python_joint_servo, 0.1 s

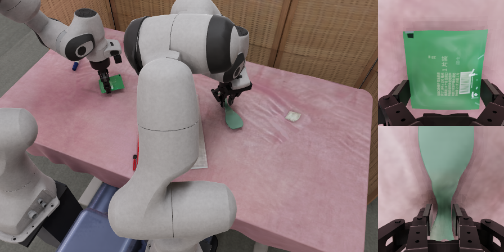R joints 25 32 -20 -118 20 147 85, 586 -211 32, 0 0 -100, -65 76 0, 24. L joints 34 24 -28 -135 26 154 -12, 503 276 24, 0 0 -100, -75 -66 1, 81. Camera -217 -372 943, 56 22 -80, 37 -93 0
right.servo_j([0.430, 0.552, -0.356, -2.063, 0.342, 2.562, 1.482])
right.gripper.move(0.024)
left.servo_j([0.601, 0.426, -0.495, -2.352, 0.458, 2.687, -0.206])
left.gripper.move(0.081)

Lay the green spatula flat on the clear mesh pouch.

right.servo_j([0.476, 0.459, -0.389, -2.138, 0.307, 2.548, 1.541])
right.gripper.move(0.010)
left.servo_j([0.615, 0.346, -0.563, -2.389, 0.396, 2.651, -0.183])
left.gripper.move(0.068)
